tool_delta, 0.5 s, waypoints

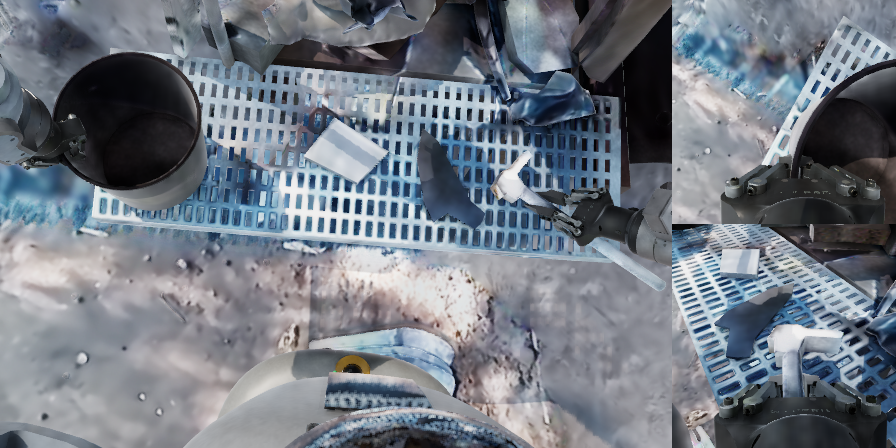R 320 1013 280, -63 65 42, 57 1 82, 21. L -370 890 309, -2 99 12, 89 -4 45, 7. Camera 1706, 0 97 23, 100 0 0

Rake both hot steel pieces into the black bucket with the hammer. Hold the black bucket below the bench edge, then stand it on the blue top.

R558503520502499489480 L378461481498501502493
